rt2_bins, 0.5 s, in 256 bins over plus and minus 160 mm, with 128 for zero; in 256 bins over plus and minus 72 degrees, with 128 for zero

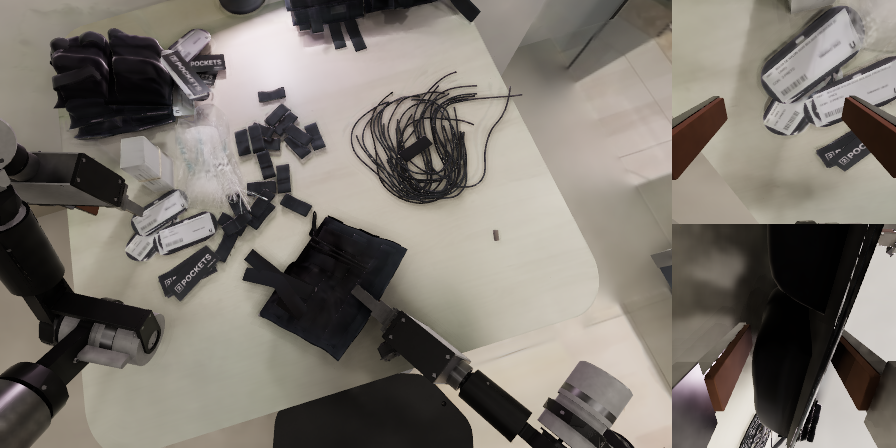R 356 28 55, 59 71 -39, 12 40 91, 45. L 484 453 89, -1 -2 -100, -2 -100 2, 74. Camera 313 42 640, 27 7 -96, 4 -100 -6

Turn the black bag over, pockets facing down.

0 128 126 124 115 131 128 0 139 57 163 126 122 112 0
